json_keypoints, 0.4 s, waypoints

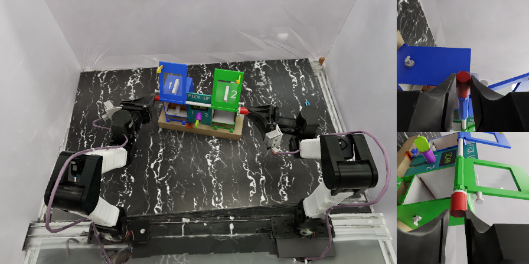R 345 -148 197, 23 97 0, 25 -6 97, 22. L 423 197 197, 99 -13 -10, 10 -3 99, 18. Camera -184 18 967, 51 1 -86, -2 -100 -3
{"right": {"points": [317.8, -264.6, 196.9, 340.1, -146.5, 176.7, 350.6, -149.1, 217.8]}, "left": {"points": [304.4, 212.9, 209.4, 424.6, 196.5, 215.9, 420.9, 197.6, 178.5]}}

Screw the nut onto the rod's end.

{"right": {"points": [319.4, -261.0, 200.0, 338.0, -142.1, 188.7, 355.6, -146.2, 211.3]}, "left": {"points": [301.4, 211.9, 205.9, 420.6, 193.7, 208.6, 418.9, 194.2, 185.2]}}
